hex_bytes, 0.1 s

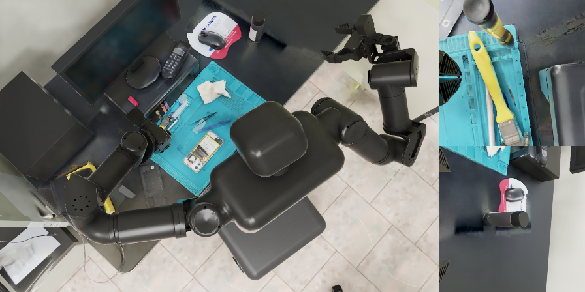R 362 1198 611, -68 59 43, 54 2 84, 94. L -212 1409 282, -1 100 0, 73 1 68, 1. Camera 1445, 0 98 20, 100 0 0

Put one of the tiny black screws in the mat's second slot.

8008008008008008000008077FE80F80780879EFFF
